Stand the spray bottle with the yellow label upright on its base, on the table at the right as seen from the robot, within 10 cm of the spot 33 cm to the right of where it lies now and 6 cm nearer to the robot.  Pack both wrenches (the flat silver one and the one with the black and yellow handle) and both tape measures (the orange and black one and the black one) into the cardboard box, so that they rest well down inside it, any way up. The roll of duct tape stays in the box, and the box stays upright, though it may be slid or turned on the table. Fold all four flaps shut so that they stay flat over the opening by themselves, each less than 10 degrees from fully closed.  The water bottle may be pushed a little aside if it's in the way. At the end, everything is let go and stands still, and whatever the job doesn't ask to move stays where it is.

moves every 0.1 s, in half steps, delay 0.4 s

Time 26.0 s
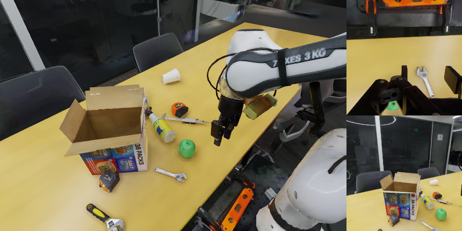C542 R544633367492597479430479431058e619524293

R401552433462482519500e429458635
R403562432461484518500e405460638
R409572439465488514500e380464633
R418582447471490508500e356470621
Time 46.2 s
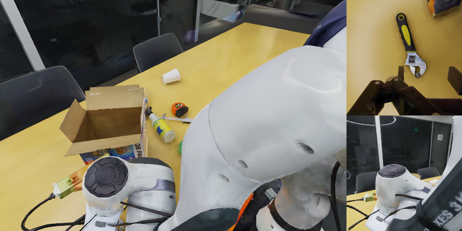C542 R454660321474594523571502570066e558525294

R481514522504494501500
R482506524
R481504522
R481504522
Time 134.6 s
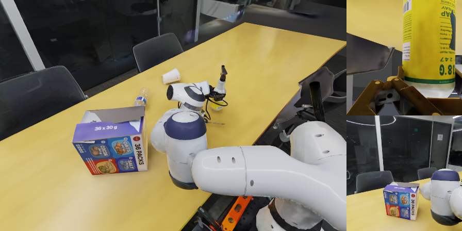C542 R570667486579536550447500585066e513610340

R502496501503498497524
R502496501501498498524
R500494500501500498517
R498494499501500498509
R498494499
R498496499
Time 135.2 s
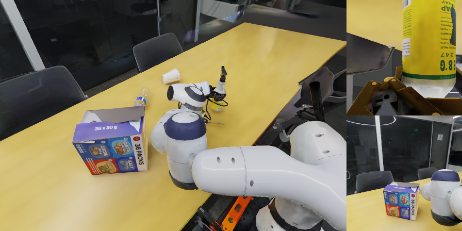C542 R570667486579535550447500585076e513610340

hold
hold
hold
hold
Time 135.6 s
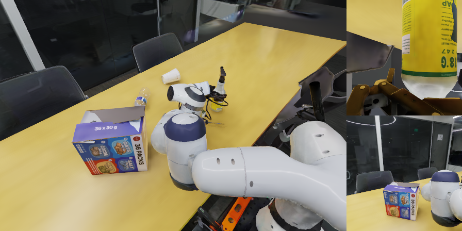C542 R570667486579534550446500584090e513611340

hold
R486494487
R471486479
R445470460e483450463
R422460446e479432450
R415458437
R416460435494504508500
R436470446495504510500
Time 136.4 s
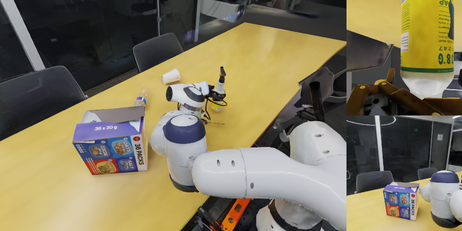C542 R568665485579533551446500584090e512610338

R457480458494504508500e492420481
R482492474493504506500e496432499
R496504485492504509500
R501514489492504509500
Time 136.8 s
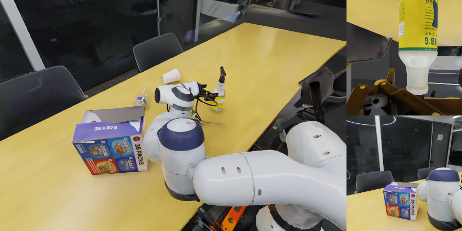C542 R555658478580530553445500584090e510606330

R502518491492504509500
R498520492492504509500
R498520492492504509500
R496514495494502508500
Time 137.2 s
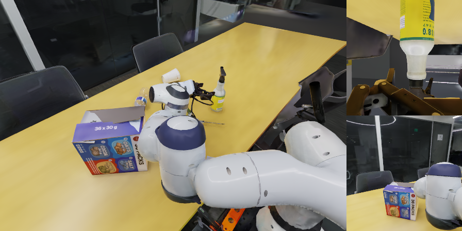C542 R551654475580529553445499584090e509601327

R495508497496502507500
R496504499497502505500
hold
hold
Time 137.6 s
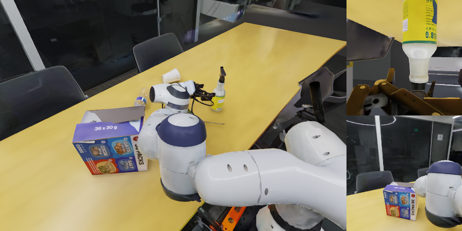C542 R552656474580531551446500584090e509599327

hold
hold
hold
R499498504
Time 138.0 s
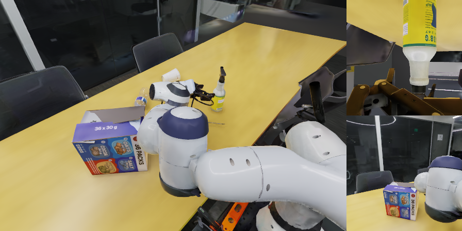C542 R551656474579535550447500585090e509595328

R499496504
R499496504
R501496504
R501496504
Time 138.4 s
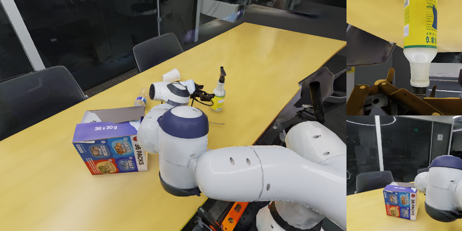C542 R551657474579535550447500585090e509595328

R503496503
R501496504
R501496502
R501496502
R501494502
R500496500
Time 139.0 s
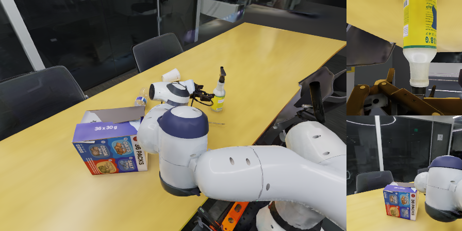C542 R551657474579535550447500585090e509595329

hold
hold
hold
hold
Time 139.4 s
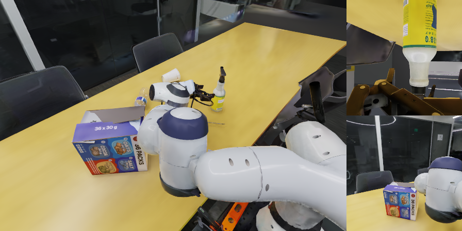C542 R552657474580534550447500585090e509596329

hold
hold
hold
hold
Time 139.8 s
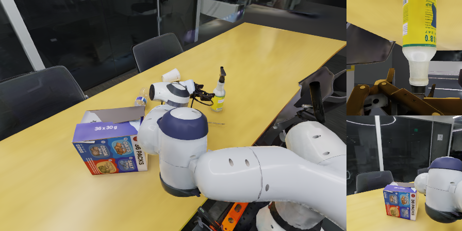C542 R552656474580534550447500585090e509596329

done
